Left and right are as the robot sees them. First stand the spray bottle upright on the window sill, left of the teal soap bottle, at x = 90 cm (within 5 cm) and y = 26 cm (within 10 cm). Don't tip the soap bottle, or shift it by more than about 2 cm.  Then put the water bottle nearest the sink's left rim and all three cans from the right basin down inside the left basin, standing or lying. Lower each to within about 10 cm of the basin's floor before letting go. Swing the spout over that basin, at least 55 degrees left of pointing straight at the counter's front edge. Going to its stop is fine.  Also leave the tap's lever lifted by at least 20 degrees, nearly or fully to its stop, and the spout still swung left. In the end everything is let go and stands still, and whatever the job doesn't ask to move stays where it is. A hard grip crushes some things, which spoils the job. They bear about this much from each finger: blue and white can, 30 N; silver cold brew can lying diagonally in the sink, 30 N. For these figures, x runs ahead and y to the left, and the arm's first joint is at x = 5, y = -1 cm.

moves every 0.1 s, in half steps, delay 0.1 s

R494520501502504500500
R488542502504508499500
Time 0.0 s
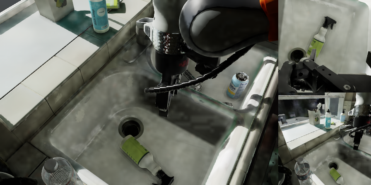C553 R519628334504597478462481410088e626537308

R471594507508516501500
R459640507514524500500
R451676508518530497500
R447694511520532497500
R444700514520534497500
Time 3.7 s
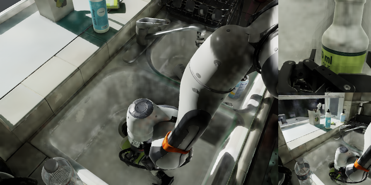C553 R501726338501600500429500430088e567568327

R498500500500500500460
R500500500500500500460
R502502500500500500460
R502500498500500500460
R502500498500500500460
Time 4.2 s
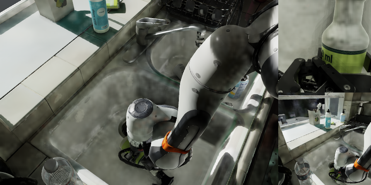C553 R500726338500600500429500430068e567568327

R502484498500500500460
R502466498
R502428498
R502390500
R508382497
R515388493
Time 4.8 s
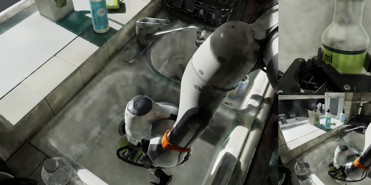C553 R498720339499600501429500430068e569566326

R524420488
R528450487
R528470487
R524480488
R520480488
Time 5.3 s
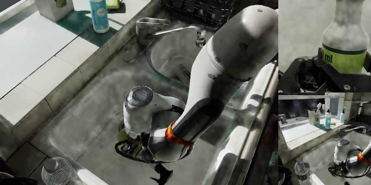C553 R498711340499600502429500430068e575559324

R518480489
R514478489
R511482492
R508488497
R504494501
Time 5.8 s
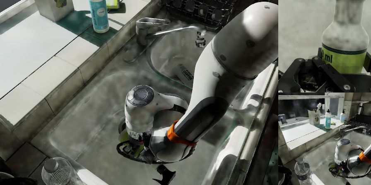C553 R500709338500600501429501430068e576557324

hold
R498504502
R496506501
R496506501
R496506499
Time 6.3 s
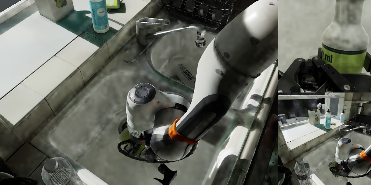C553 R501708338500600500429500430068e578556324

R496506501
R496506501
R496506501
R496506501
R496504501
R494504501
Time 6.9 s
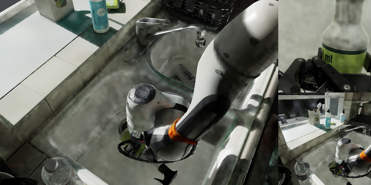C553 R501708338501600500429500430068e577557324

R494502501
R492500501
R492500501
R494500501
hold
hold
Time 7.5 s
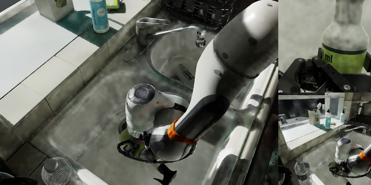C553 R501708338500600500429500430068e577557324

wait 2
R492480501494506501490
R486460502486512502490
R471406509469526507490
R462358515455538508490
R455314522443546510490
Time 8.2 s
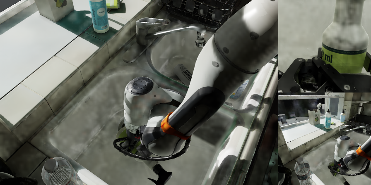C553 R497704338497599490423491437068e579556326

R451290523437550513490
R448286517435552513490
R445292513433552513490
R437302511433552511490
R431310512431554512490
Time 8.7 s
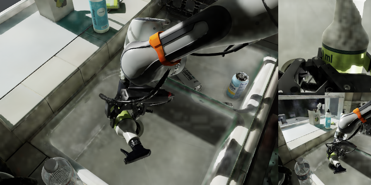C553 R484667343477587456410464476068e592549330

R420316518429556510490
R412322521426558509490
R397332528426558507490
R384340532424558505490
R364362537422556505490
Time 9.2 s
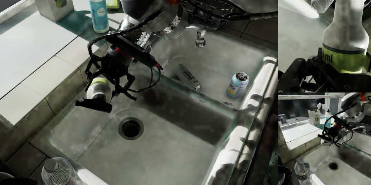C553 R467633348448557437416454528068e596548332

R347382542422556505490
R336414550422554507490
R327440558424554507490
R326476562426552507490
R326504564428550506490
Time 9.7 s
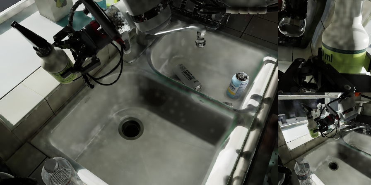C553 R439612355421522443438469573068e588554338

R340532560436544505490
R353550556442538504490
R394552543458526501490
R428546533472516501490
R457532522484510499490
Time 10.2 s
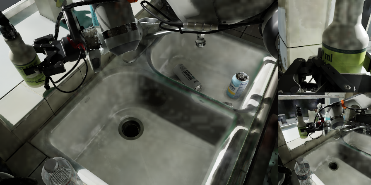C553 R416618363408502460460494591068e575570345

R474520517490506500490
R483508509494504499490
R488504502
R490502500
R491502497
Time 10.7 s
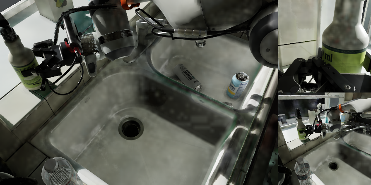C553 R412623366407500462462498593068e571575347

R491502497
R491502497
R492502499
R492502499
R494500499
R496500499
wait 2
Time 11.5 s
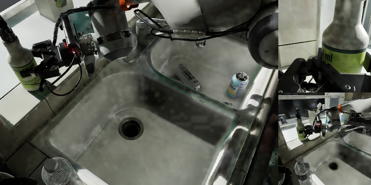C553 R411623366407500463463499593068e571576347

hold
hold
R500500500498500498521
R500500500498500498521
R500500500498500498521
R502502500500498498513
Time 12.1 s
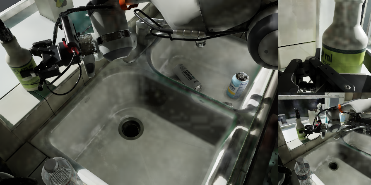C553 R411622366407499463463500593079e571576347

R504510497
R504512497
R504512497
R504512497
R504510497
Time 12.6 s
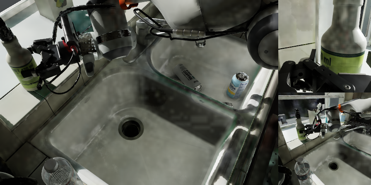C553 R411622366407499463463501593088e571576347

R504508497
R504504497
R504502497
hold
hold
